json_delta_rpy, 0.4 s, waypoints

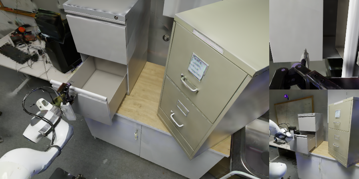R 528 248 374, 99 11 -3, -3 0 -100, 79. Camera 107 -351 1113, 57 29 -77, 45 -89 0

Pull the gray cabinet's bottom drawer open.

{"arm": {"position": {"x": -1.2, "y": -3.7, "z": -14.1}, "rotation": {"roll": -0.3, "pitch": 0.6, "yaw": -0.1}}}
